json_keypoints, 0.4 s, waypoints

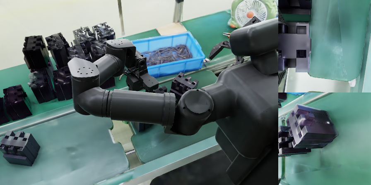R 310 -112 211, 3 69 -72, -100 3 0, 108. L 303 257 124, -18 -2 -98, -15 99 1, 77. Camera -298 512 1031, 58 -24 -78, -39 -92 0
{"right": {"points": [307.0, -195.3, 297.4, 373.9, -114.5, 210.9, 246.1, -110.1, 210.7]}, "left": {"points": [324.9, 258.8, 241.7, 296.1, 304.6, 124.2, 310.7, 208.6, 123.2]}}

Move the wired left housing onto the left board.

{"right": {"points": [306.9, -195.2, 297.4, 373.7, -114.5, 210.8, 246.0, -110.1, 210.7]}, "left": {"points": [327.2, 258.0, 246.8, 302.7, 282.5, 128.6, 311.1, 227.5, 128.6]}}
